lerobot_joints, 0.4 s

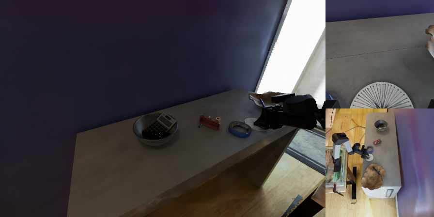R joints 30 114 24 58 39 22, 349 95 18, 89 -21 -41, -23 -97 0, 39. Camera 129 759 431, 75 -41 -51, -50 -87 -3
{"j1.pos": 30.3, "j2.pos": 113.9, "j3.pos": 24.1, "j4.pos": 57.8, "j5.pos": 38.9, "j6.pos": 21.8, "grip.pos": 53}

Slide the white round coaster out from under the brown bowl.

{"j1.pos": 35.1, "j2.pos": 108.3, "j3.pos": 17.3, "j4.pos": 52.6, "j5.pos": 43.3, "j6.pos": 27.9, "grip.pos": 54}
